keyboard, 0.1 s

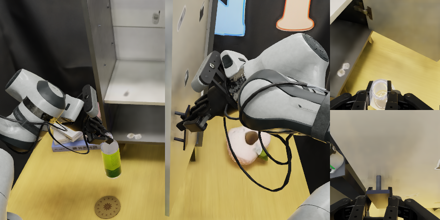R 48 552 595, -63 74 24, 36 0 93, 31. L -187 772 755, 61 78 15, 24 0 -97, 27. Camera 1080, 0 65 76, 100 0 0

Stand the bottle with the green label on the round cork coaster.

R> x30 L> a5 f10 s9 e2 x1
